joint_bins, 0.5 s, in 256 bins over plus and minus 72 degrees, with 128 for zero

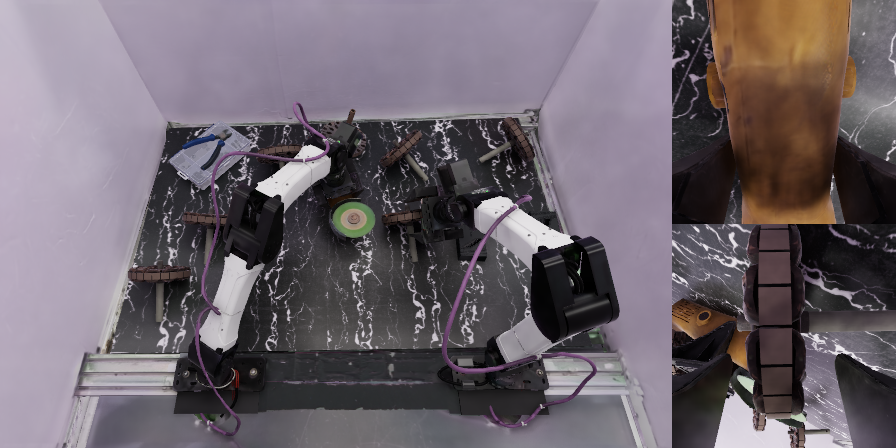R joints 17 89 57 -29 -6 97, 345 -144 94, 43 24 -87, -87 -14 -47, 76. L joints -31 139 123 -58 -10 -49, 442 36 34, 31 -1 -95, 31 -94 11, 65. Camera -175 19 951, 51 3 -86, 0 -100 -3

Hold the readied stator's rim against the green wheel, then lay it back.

128 128 129 128 126 126 131 128 128 128 128 128 128 70
